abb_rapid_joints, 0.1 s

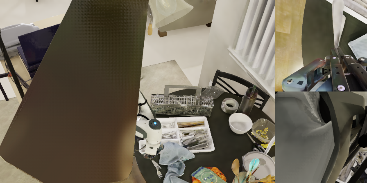R joints 15 65 5 -93 -12 158 32, 588 218 107, 0 -1 -100, 3 100 -1, 6. Camera 1317 -355 1668, -58 37 -72, 54 84 0
MoveAbsJ [15.2,65.0,5.0,-93.2,-12.2,158.0,31.5], vmax, fine, tool0;
g_MoveTo 6.3;

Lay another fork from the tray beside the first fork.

MoveAbsJ [13.9,77.0,4.8,-79.6,-10.0,156.4,32.7], vmax, fine, tool0;
g_MoveTo 0.0;
